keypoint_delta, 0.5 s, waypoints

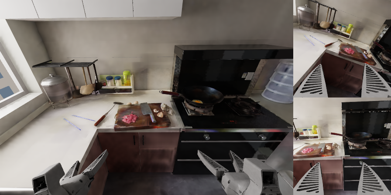R 275 443 302, -1 35 94, 100 4 0, 119. L -232 462 298, 0 38 92, 93 -34 14, 119. Base. Head 0 30. Camera 684, -1 50 87, 100 1 0

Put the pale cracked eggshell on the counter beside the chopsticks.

R500500500 L500500500496502499504499500 B522491500
